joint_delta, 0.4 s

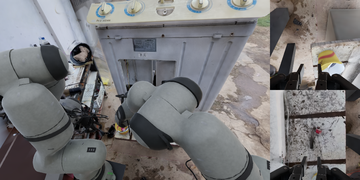R joints 65 43 -14 -114 23 155 124, 382 169 84, 0 -1 -100, -100 1 0, 24. L joints 15 11 25 -157 -52 138 -2, 262 414 155, 11 -49 -86, 99 3 11, 32. Camera -71 -36 967, 65 25 -72, 24 -96 -12

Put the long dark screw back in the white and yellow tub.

R478528516507510525477501 L500500500500500500500501
